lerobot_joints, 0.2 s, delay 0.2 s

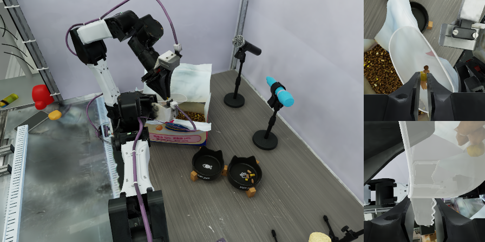R joints 81 71 53 6 20 85, 86 113 312, 47 86 -19, 4 -23 -97, 26. L joints -55 74 98 -67 3 3, 169 55 342, 37 -62 -69, -86 -51 0, 7. Camera 8 -529 843, 24 65 -72, 94 -34 0
{"right_j1.pos": 81.3, "right_j2.pos": 70.8, "right_j3.pos": 53.5, "right_j4.pos": 5.8, "right_j5.pos": 20.1, "right_j6.pos": 84.9, "right_grip.pos": 30, "left_j1.pos": -54.9, "left_j2.pos": 74.0, "left_j3.pos": 97.5, "left_j4.pos": -67.0, "left_j5.pos": 2.8, "left_j6.pos": 3.1, "left_grip.pos": 8}

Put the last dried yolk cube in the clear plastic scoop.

{"right_j1.pos": 81.3, "right_j2.pos": 70.8, "right_j3.pos": 53.5, "right_j4.pos": 5.8, "right_j5.pos": 20.1, "right_j6.pos": 84.9, "right_grip.pos": 0, "left_j1.pos": -55.5, "left_j2.pos": 77.0, "left_j3.pos": 104.4, "left_j4.pos": -70.6, "left_j5.pos": 2.1, "left_j6.pos": 1.5, "left_grip.pos": 23}
